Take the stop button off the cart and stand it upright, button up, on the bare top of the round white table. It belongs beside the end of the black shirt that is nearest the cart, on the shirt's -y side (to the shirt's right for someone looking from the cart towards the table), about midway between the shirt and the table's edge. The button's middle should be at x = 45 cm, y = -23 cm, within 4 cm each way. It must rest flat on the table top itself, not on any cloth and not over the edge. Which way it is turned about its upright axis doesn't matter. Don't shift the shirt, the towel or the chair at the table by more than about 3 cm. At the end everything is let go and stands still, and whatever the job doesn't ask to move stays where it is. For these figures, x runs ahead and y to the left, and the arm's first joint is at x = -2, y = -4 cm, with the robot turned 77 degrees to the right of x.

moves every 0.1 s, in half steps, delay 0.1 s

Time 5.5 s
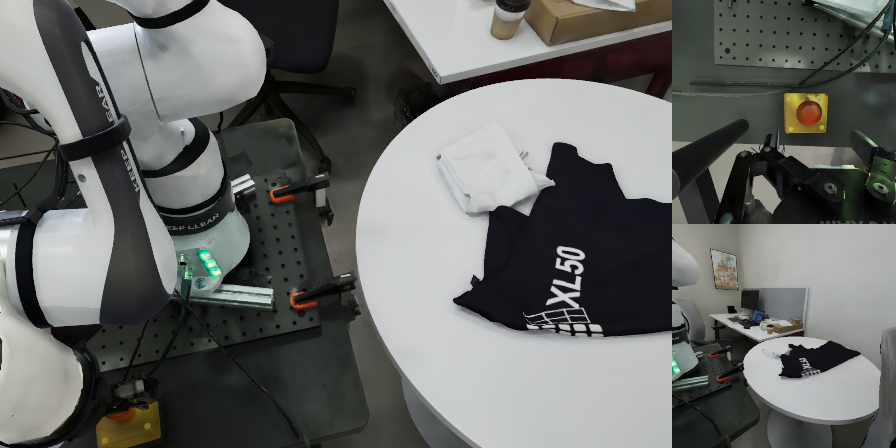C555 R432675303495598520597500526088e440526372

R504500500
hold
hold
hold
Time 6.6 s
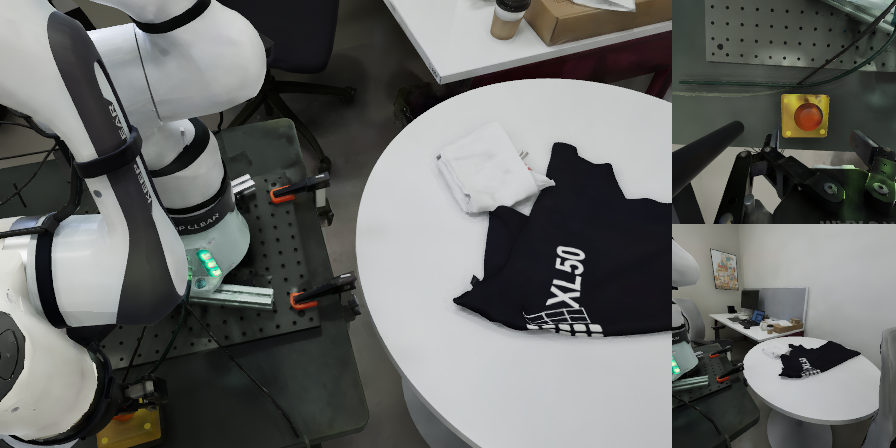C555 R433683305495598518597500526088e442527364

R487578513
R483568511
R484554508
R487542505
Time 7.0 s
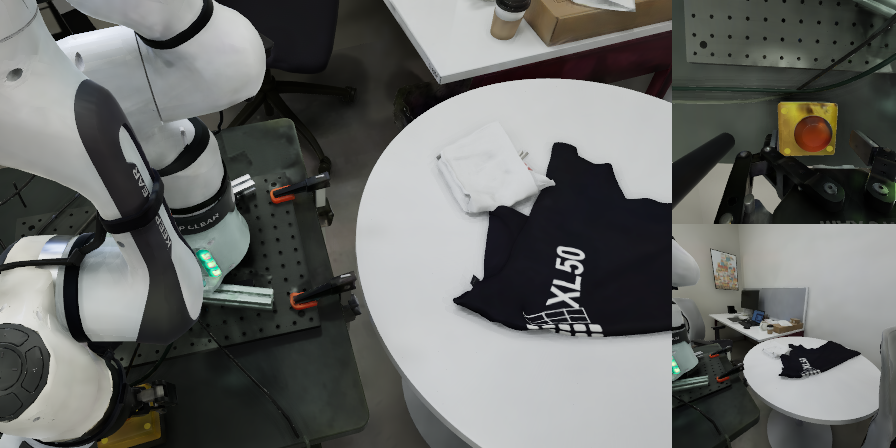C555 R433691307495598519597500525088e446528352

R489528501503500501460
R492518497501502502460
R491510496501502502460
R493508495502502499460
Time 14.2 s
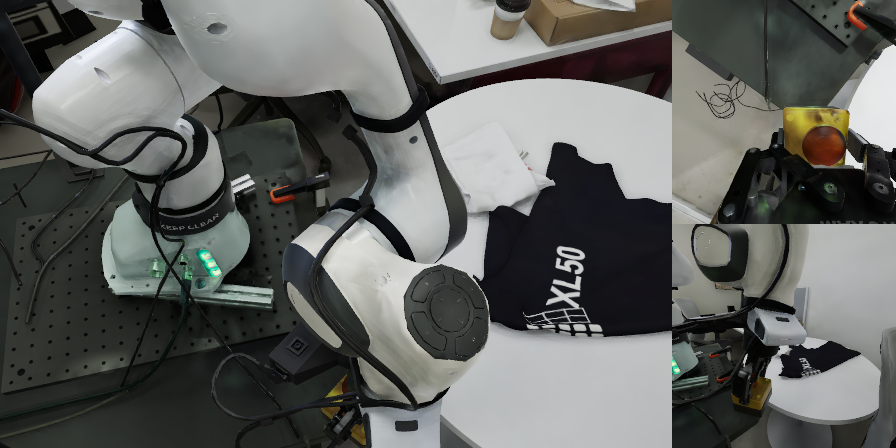C555 R510682308485598512564500577075e467529356

R572514513502486504490
R574516514502486504490
R585520518502484504490
R567516513502488504490
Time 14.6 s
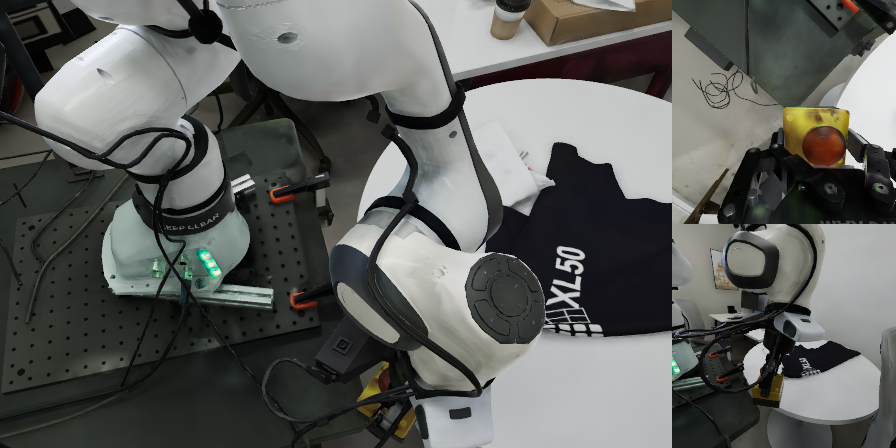C555 R520683309484598510558501582075e473531355

R571520516502488504490
R573524517502486504490
R583528518502484504490
R565524514502490504490
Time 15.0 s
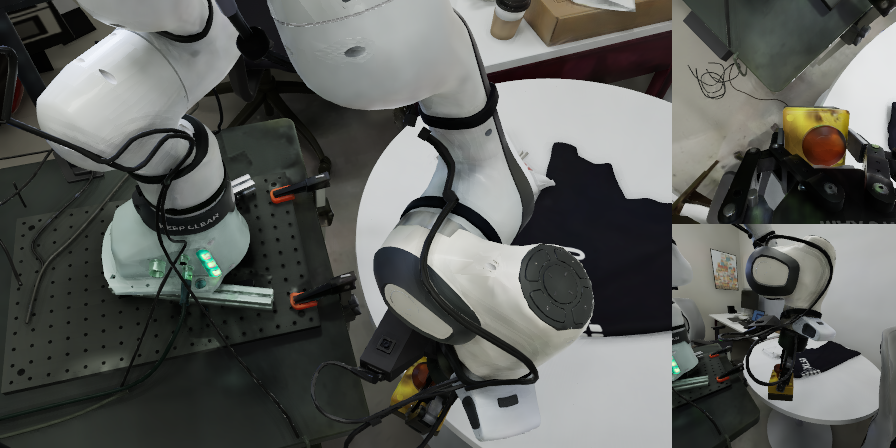C555 R530686312483598509551501586075e479534353

R566530516502490504490
R569536517502488504490
R579540519502486504490
R562532516500488504490
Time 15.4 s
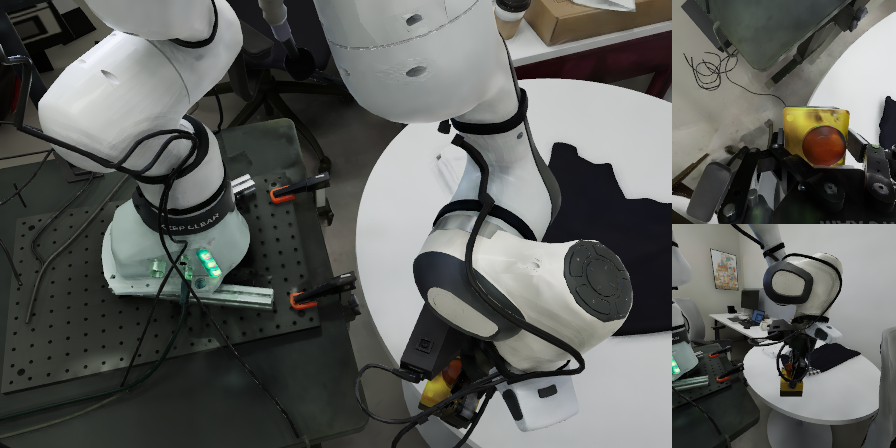C555 R540690315483598509545500589075e486538351

R562540516500488504490
R564546515500488504490
R571554516499486503490
R555544511497490504490
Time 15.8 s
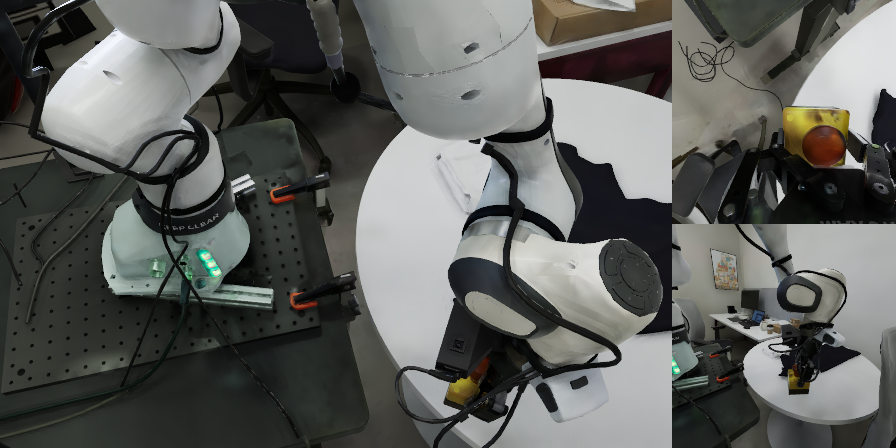C555 R551697319482598508538499593075e495544349

R555552511497492504490
R555560512496494502490
R559566511
R549556509
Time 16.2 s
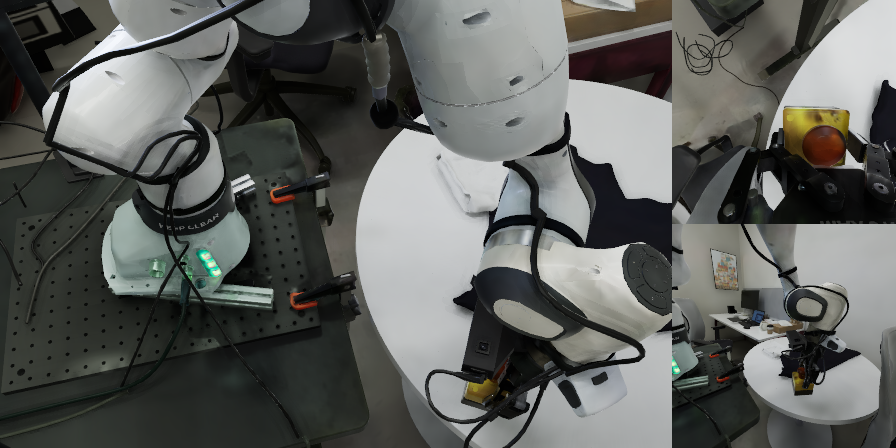C555 R557703321481598508535500594075e501549348

R542554508
R536548504
R532542502
R528536502
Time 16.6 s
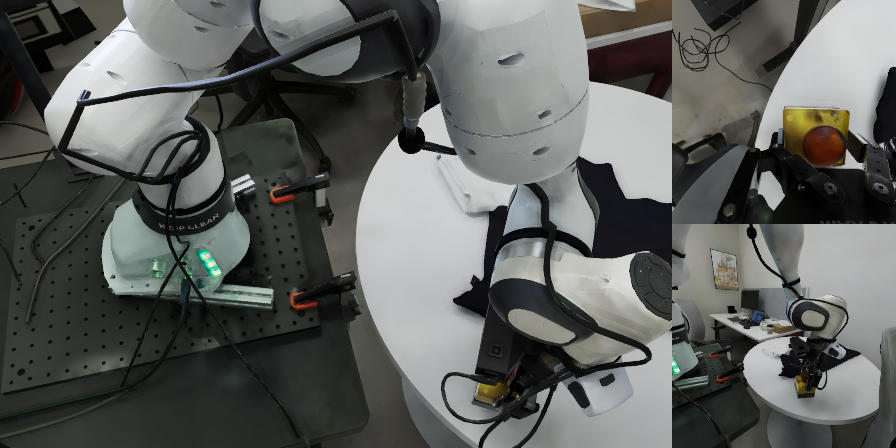C555 R562711323480598507534500594075e507555347

R526530503
R521526503
R519522502
R517522503
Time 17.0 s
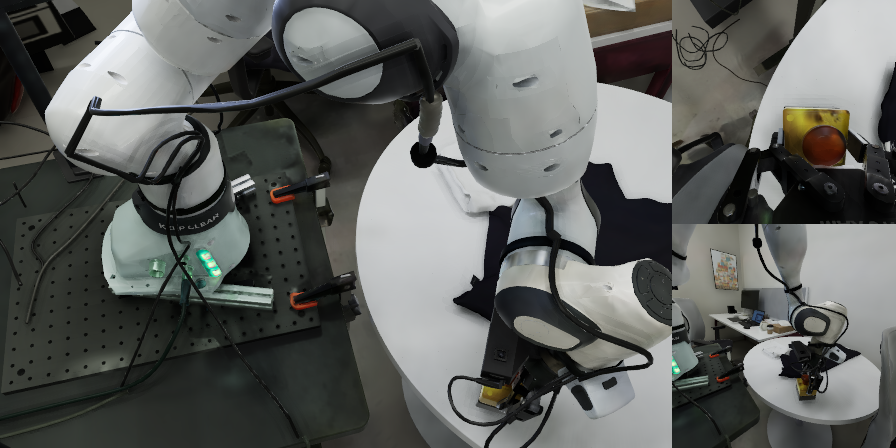C555 R565715324480598507534500594075e510560346

R517520503
R517522503
R514516502
R512510501
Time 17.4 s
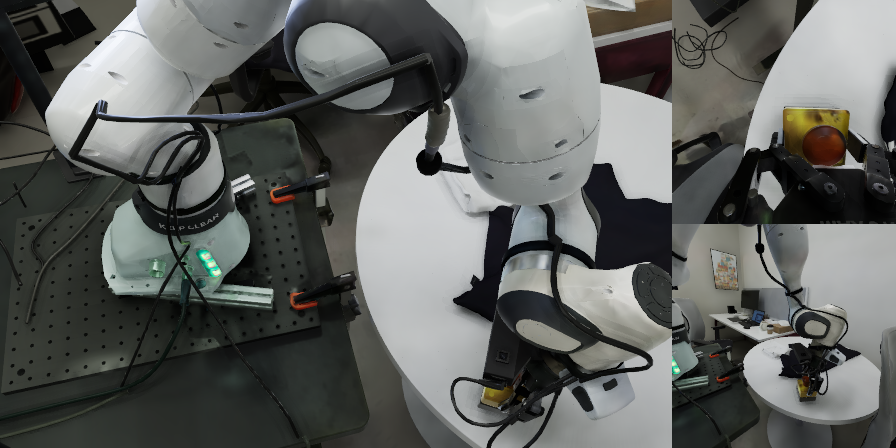C555 R566718324480598507534500594075e512561346

R509506500
R506502499
R506502499
R506502499
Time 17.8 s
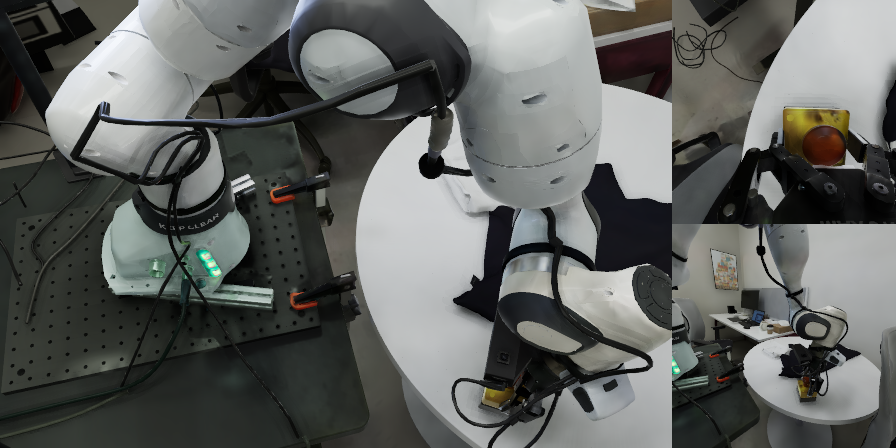C555 R566719324480598507534500594075e512562346

R505502502
R504502500
hold
hold
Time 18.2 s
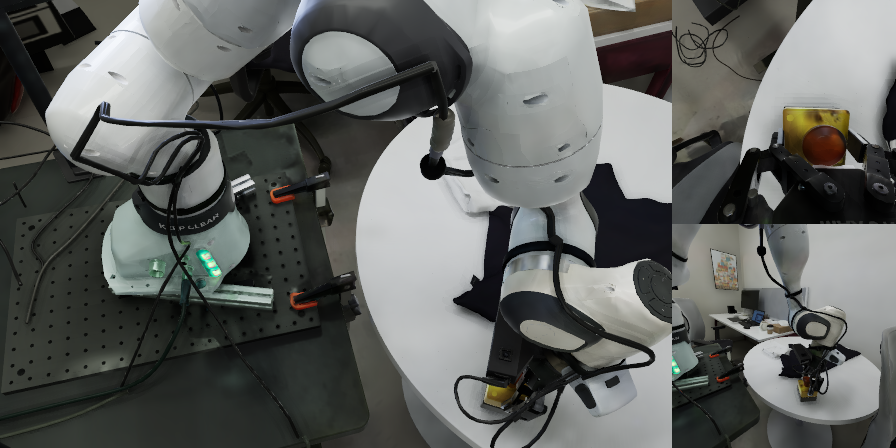C555 R567719325480598506534501594075e512563346

hold
hold
hold
hold
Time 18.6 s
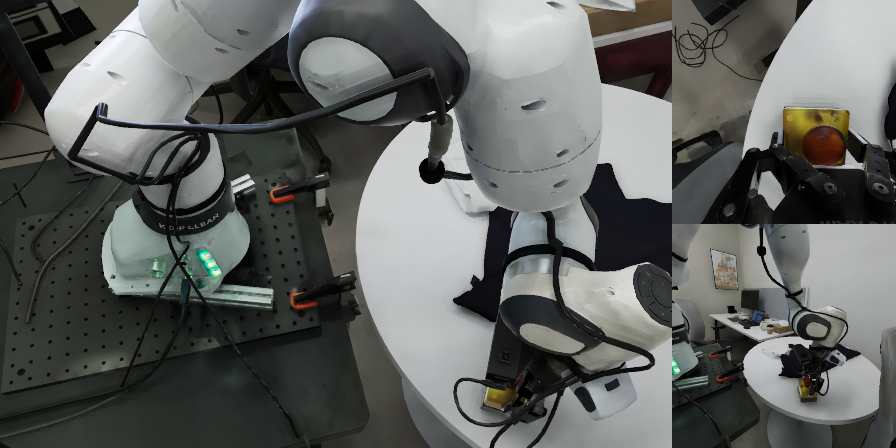C555 R567719324480598506534501594075e512563345

hold
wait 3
R498506501
R498512501
R498514501
